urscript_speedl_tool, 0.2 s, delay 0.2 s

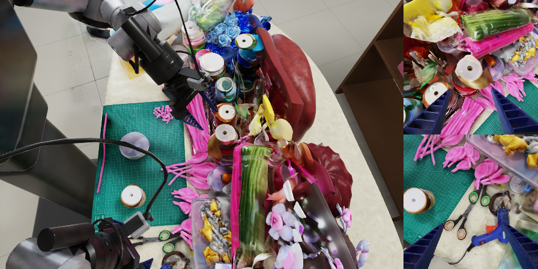R -173 763 60, 32 91 26, 64 0 -77, 100. L 7 666 371, 62 64 -45, -59 0 -81, 69. Camera 886, -2 90 44, 100 2 0

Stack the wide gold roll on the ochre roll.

speedl(in_tool([0.000, 0.000, 0.000, 0.00, 0.00, 0.00]), a=5) # right
rq_move(7) # right
speedl(in_tool([-0.002, 0.001, 0.004, 0.00, 0.00, 0.00]), a=5) # left
rq_move(87) # left
